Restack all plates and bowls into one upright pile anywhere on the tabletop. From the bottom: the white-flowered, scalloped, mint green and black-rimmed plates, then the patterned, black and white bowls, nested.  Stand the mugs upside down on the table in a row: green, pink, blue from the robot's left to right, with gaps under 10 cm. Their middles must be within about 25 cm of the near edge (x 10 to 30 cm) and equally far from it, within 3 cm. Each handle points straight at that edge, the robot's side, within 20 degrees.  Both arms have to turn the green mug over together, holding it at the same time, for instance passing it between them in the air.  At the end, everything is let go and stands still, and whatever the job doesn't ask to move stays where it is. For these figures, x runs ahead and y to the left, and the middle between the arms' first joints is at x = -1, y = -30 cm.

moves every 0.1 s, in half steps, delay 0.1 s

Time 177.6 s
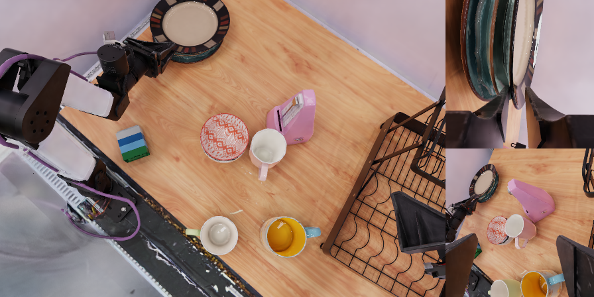C576 R567600258501529596581557482086 L467671367541531586516405527018

L498530488487500503500
L498530488487500503500
L497528490488500505500
L496522493490500503500
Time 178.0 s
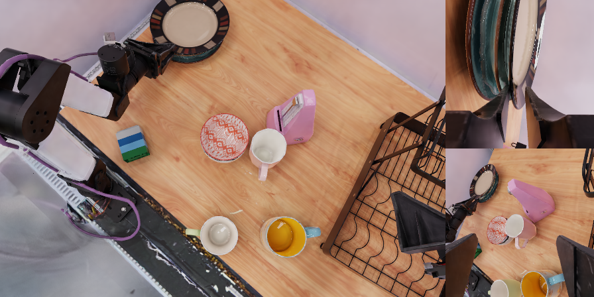C576 R567600258501529596581557482086 L466673366541534585516406530018

L499514496494500502500
L499510498
L500508497
L499508498
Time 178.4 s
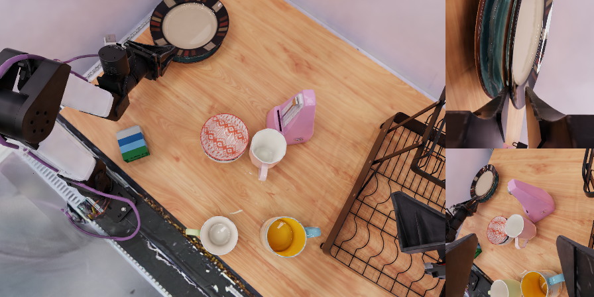C576 R567600258501529596581557482086 L466674366540536584517407532018

L499508498
L499508498
L499508498
L500506497
L500506497
L500504497
L499504498
L499504498
L499504498
L500504497
L500504497
L500504497
L499504498
L499504498
hold
L500504497
L500504497
hold
L500502500485500507500
L500500500472500513500
L501490504462500516500
L501476510460498518500
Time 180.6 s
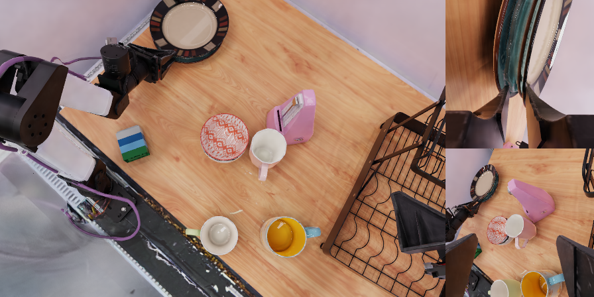C576 R567600258501529596581557482086 L466677365539545580520411540018

L492480491464498517500
L483486467469498516500
L479472444481500511514
L480460436489502509514
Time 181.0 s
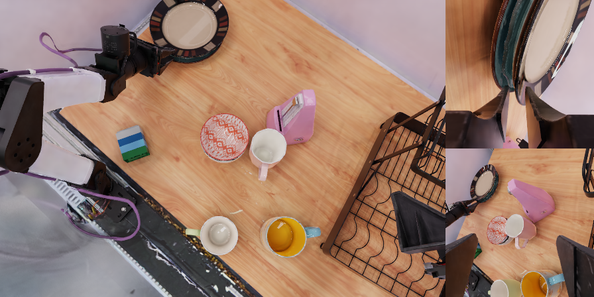C576 R567600258501529596581557482086 L465675363536561570526421555019

L499456428492510509511
L515468415489516512500
L527484407484522516500
L530488405481522518500
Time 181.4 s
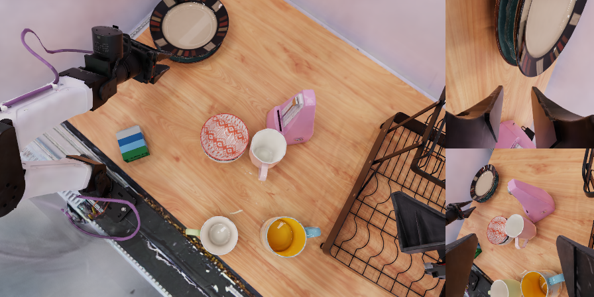C576 R567600258501529596581557482086 L467668351538566565533425557032

L530484408481522518500
L530474415484522518500
L533462421487522516500
L532458423490520516500
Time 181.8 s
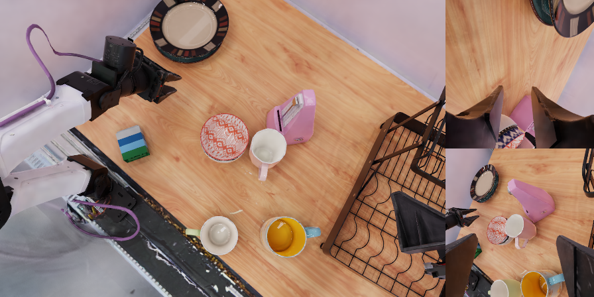C576 R567600258501529596581557482086 L472668336540576551548435559032

L528460422489520515500
L528460422489518515500
L527460423487516516500
L527460423489516515500
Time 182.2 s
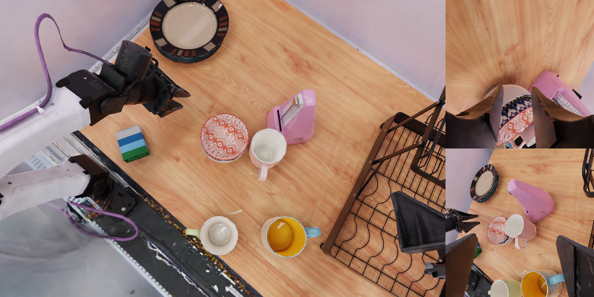C576 R567600258501529596581557482086 L478665323540582540562443555032

L528460422487514513500
L526462421486514514500
L525462424486512514500
L528466427486512514500
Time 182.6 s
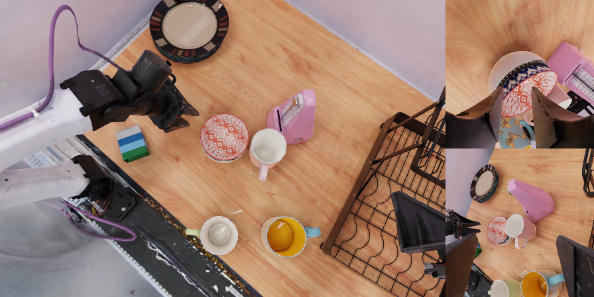C576 R567600258501529596581557482086 L484660309539587528572452549032

L523474434489510515500
L519480442490508513500
L514480454492504509500
L510480471495500507500
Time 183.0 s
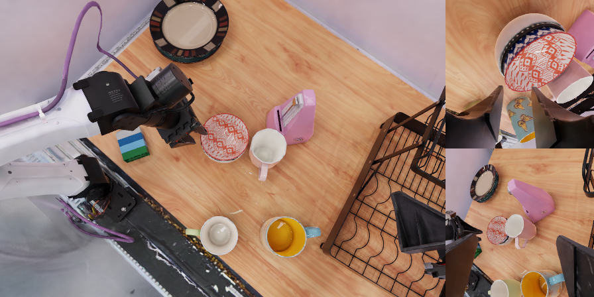C576 R567600258501529596581557482086 L488659298535592519580461544032

L507490486
L506498498
L505504503
L505510503
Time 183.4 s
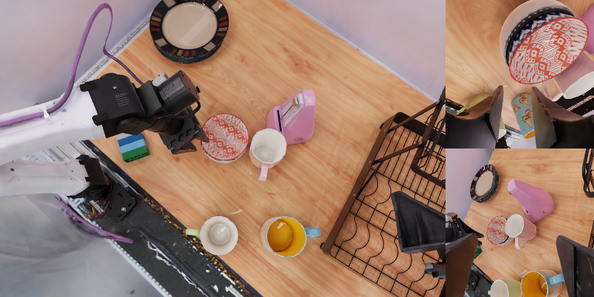C576 R567600258501529596581557482086 L488659296533593516582463544032

L505514503
L506518501502496499500
L508516504
L508512504
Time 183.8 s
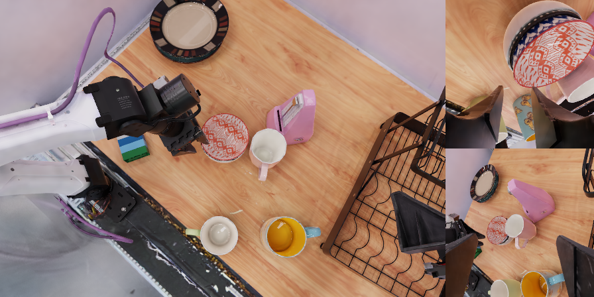C576 R567600258501529596581557482086 L488662295532593516582464545032

L508506504
L509500505
L509496505503496497500
L508496504
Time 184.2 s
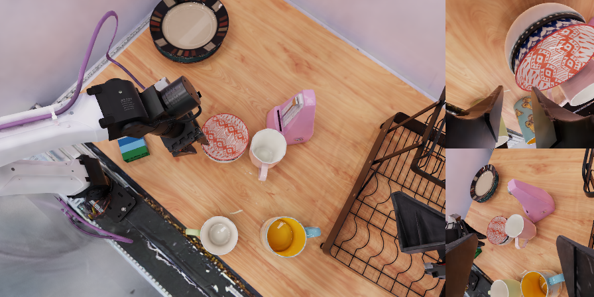C576 R567600258501529596581557482086 L488663295532593516582464545032

L505498503
L504496505
L504496505
L503496503
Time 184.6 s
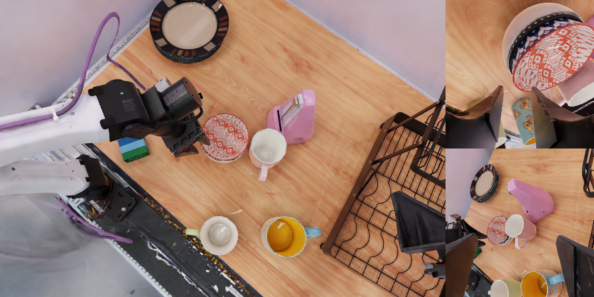C576 R567600258501529596581557482086 L489663295532593517581463546032

hold
hold
hold
L507512499497502505500
L513526497493502511500
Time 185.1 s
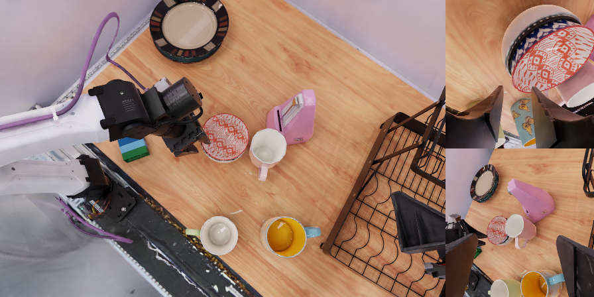C576 R567600258501529596581557482086 L489664296532593518581464546032

L516536500492502515500
L518532503490500513500
L518510506494500505500
L514496504
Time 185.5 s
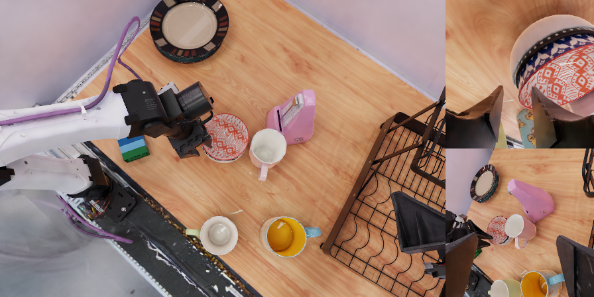C576 R567600258501529596581557482086 L489671295523596513584474547032

L510488502
L508488501
L508488501
L508488501
L507490502499500496468
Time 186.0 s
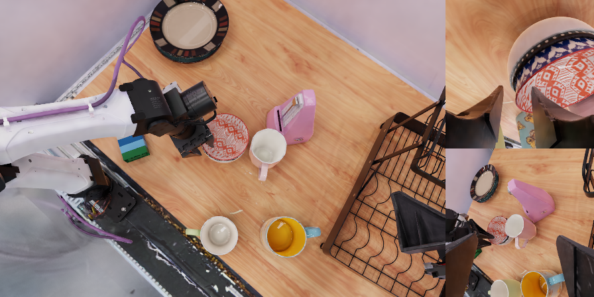C576 R567600258501529596581557482086 L490670296523597513584474547032

L503494500499500498468
L500498500499500498479
L502498499
hold
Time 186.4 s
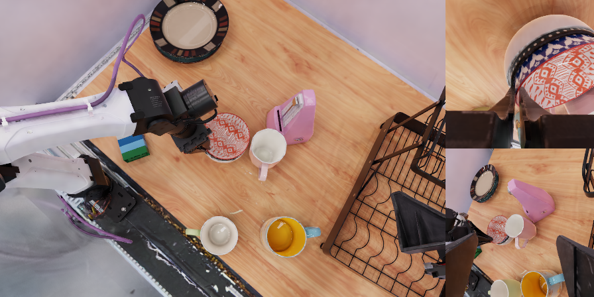C576 R567600258501529596581557482086 L491670296523596513584473547004

hold
L500472497502500496497
L500446497504500492497
L502418499504500489497
L501400502507500486497
L501422502507500489497
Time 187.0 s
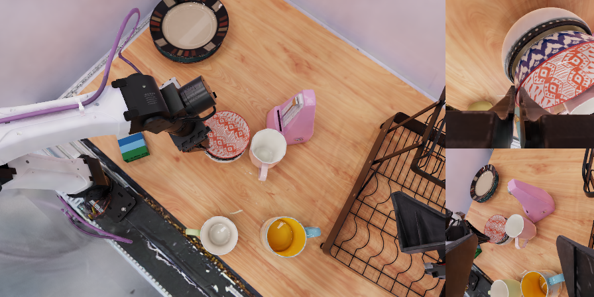C576 R567600258501529596581557482086 L492662296527595514583470546004

L496456498505500493497
L492486496
L492496499
L496494501
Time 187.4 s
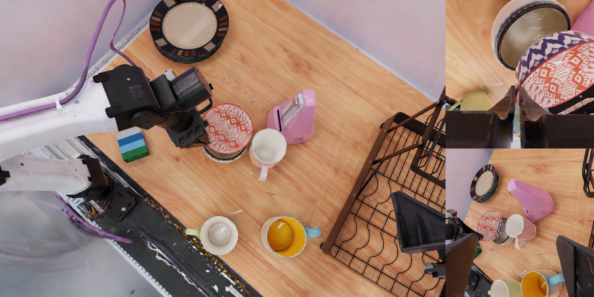C576 R567600258501529596581557482086 L491657296528595515583468546004

L498494501
L498494501
L498494501
hold
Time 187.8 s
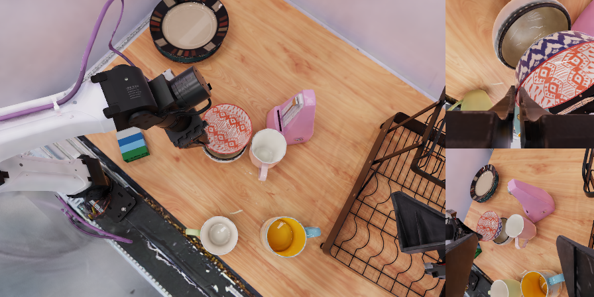C576 R567600258501529596581557482086 L491656296530594516582466546004

hold
hold
L500504500
L500504500
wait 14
L496502529500490500497
L490502560502478499497
L491502557502480499497
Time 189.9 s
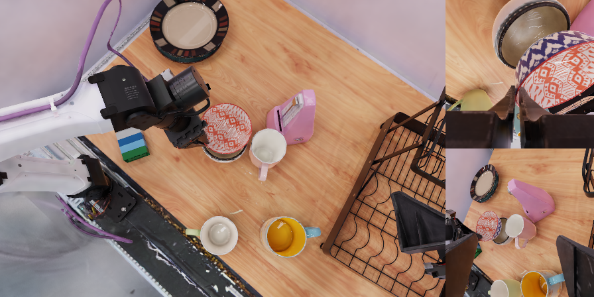C576 R567600258501529596581557482086 L491656297529594516581467548004

L488502576503474497497
L489500580505474496497
L488500591503470495497
L485498601505468493497
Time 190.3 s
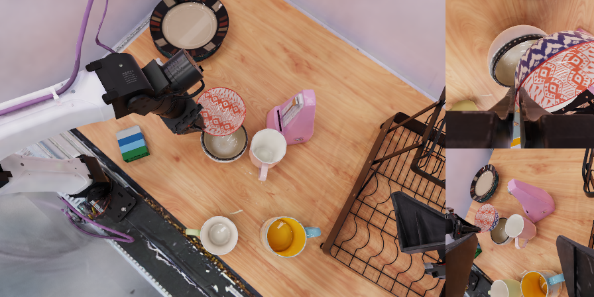C576 R567600258501529596581557482086 L487658309526594521573466559004

L488494601508468494497
L490490600509468492497
L491486604509468492497
L493480610511466491497
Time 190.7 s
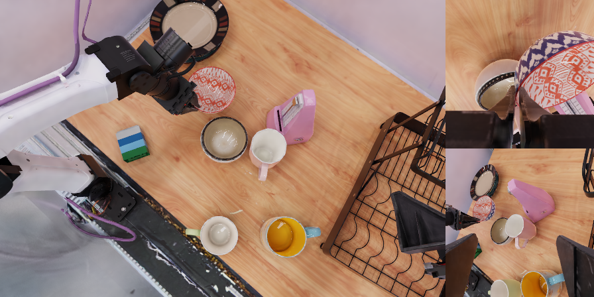C576 R567600258501529596581557482086 L484661321521594525563467570004

L495476616512466490497
L495472619514464488497
L492472619514464488497
L491472617514462488497
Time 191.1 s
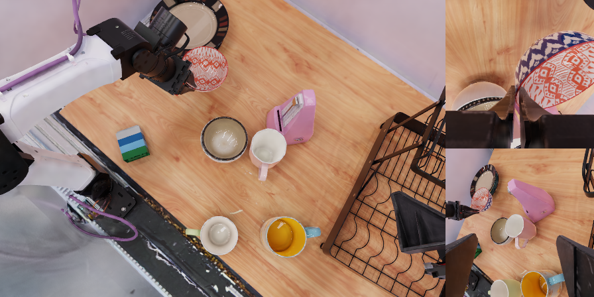C576 R567600258501529596581557482086 L481661333518594530552465578004

L489472618514462491497
L489474621514462491497
L488474620514462491497
L485474622515460490497
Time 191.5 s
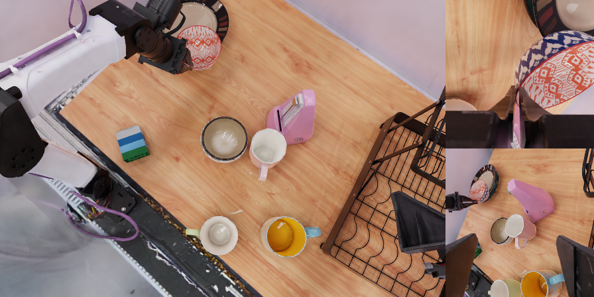C576 R567600258501529596581557482086 L479662347514593534538463585004

L481472620516460492497
L481470618516460492497
L486470592515470493497
L489480580509474495497
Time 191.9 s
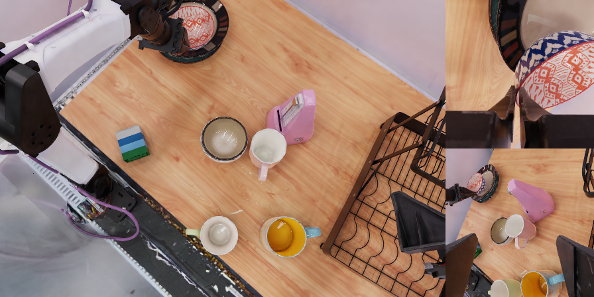C576 R567600258501529596581557482086 L476663363508592539521460589004

L490488569505478496497
L488494567500480497497
L483496558499480498497
L483490543500484497497
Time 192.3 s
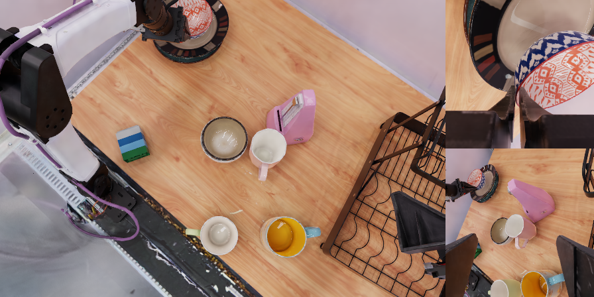C576 R567600258501529596581557482086 L476665370506592539514461591004

L485490528499488498497
L487492522497492500497
L488496520494494499497
L490500519494494499497
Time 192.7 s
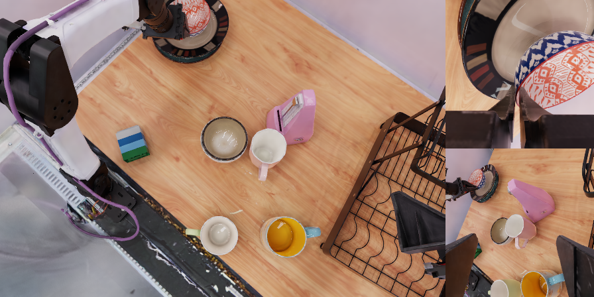C576 R567600258501529596581557482086 L476667372504593537512463592004

L490500516492494499497
L492498515493496498497
L492496512493496498497
L489496509493496498497
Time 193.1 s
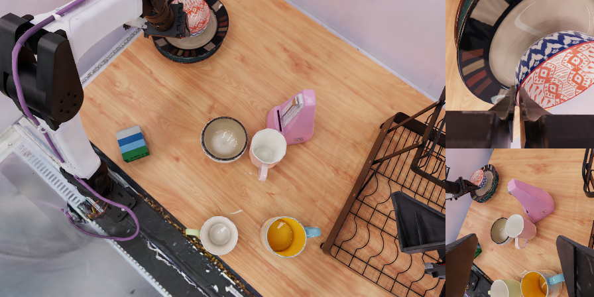C576 R567600258501529596581557482086 L476668374504594535511465593004

L488496505493496498497
L488496505494496499497
L488496505494496499497
L488496505494496499497
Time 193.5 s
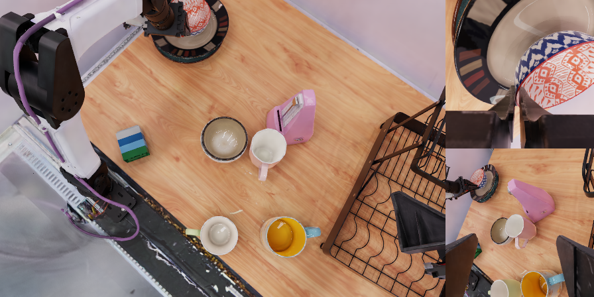C576 R567600258501529596581557482086 L476668374504594534511466593004

L488496502
L490498501497498500518
L494498499500500500518
L499498498500500500516
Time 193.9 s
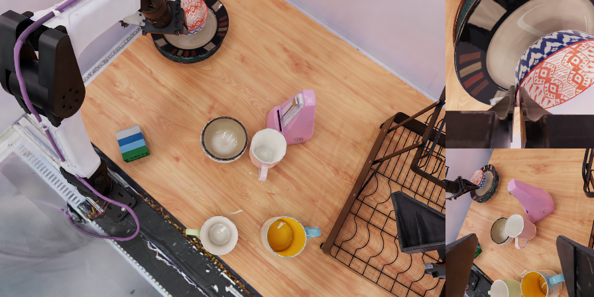C576 R567600258501529596581557482086 L474668375504594532509467594019

hold
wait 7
L501476494
L501454492504500499500
L499428490519502497500
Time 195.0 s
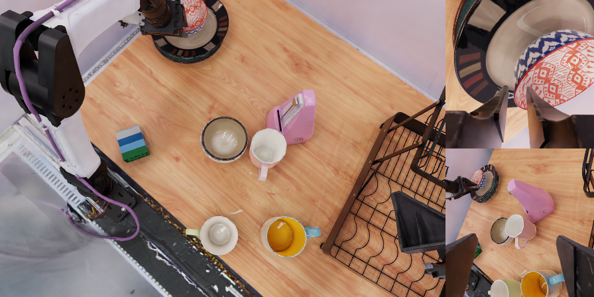C576 R567600258501529596581557482086 L474668375504595532509468594021

L501408489534502497500
L502416462533510499507
L510446434525520502507
L514480442514520504506
